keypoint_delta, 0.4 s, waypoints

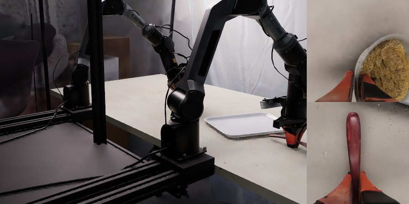R 394 363 920, 0 100 0, 84 0 54, 7. L 111 332 1321, 31 89 -33, 25 -41 -88, 6. Camera 377, 0 26 97, 100 0 0

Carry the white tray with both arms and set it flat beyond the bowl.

R497460501473500499517501513 L491469510503494486496506512
